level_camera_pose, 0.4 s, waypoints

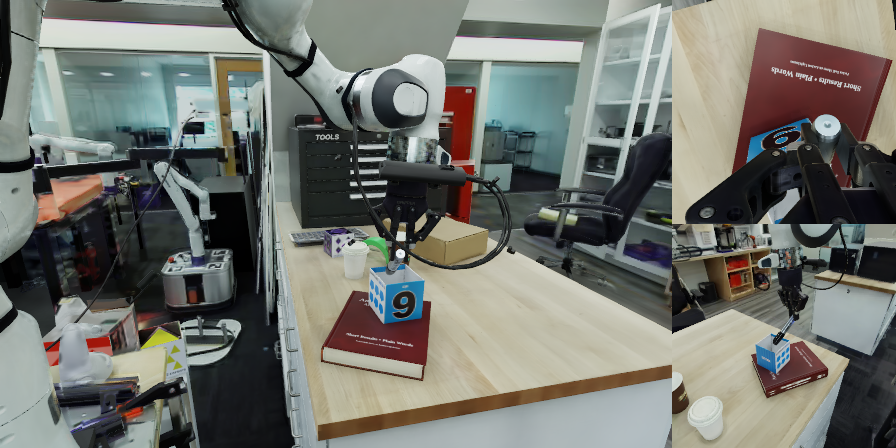R 119 251 643, -9 99 -9, -99 -8 6, 21. Camera 464, 0 28 96, 100 1 0
R530563411491599491401492506021

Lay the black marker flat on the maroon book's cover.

R530560412493600493400493503000
